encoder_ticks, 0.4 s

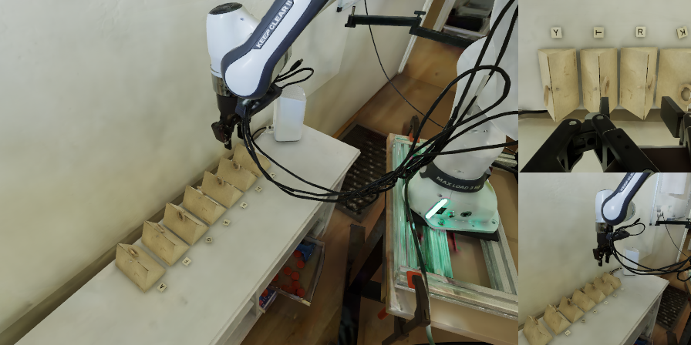R joints 15 18 -15 -129 9 146 14, 544 5 212, 1 2 -100, 34 94 2, 54. Camera 298 571 764, 19 -64 -75, -96 -29 0
2219,2253,1881,583,2151,3710,2212,54

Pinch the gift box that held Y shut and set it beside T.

2268,2199,1879,590,2110,3644,2292,54
